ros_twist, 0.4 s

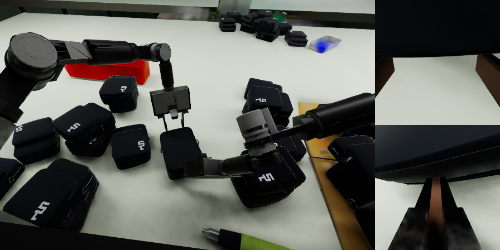R 421 36 56, 24 58 -78, 33 -80 -50, 0. L 608 114 67, -30 -13 -94, -39 92 0, 61. Base. Head 6 47. Camera 132 8 612, 68 8 -73, 11 -99 0

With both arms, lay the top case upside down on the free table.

right_twist: {linear: {x: 0.000, y: 0.000, z: -0.008}, angular: {x: 0.00, y: 0.00, z: 0.00}}
right_gripper: {position: 0.000}
left_twist: {linear: {x: 0.000, y: -0.002, z: -0.010}, angular: {x: 0.00, y: 0.00, z: 0.00}}
left_gripper: {position: 0.061}
cmd_vel: {linear: {x: 0.000, y: 0.000}, angular: {z: 0.016}}
head: {pan: 0.00, tilt: 0.00}
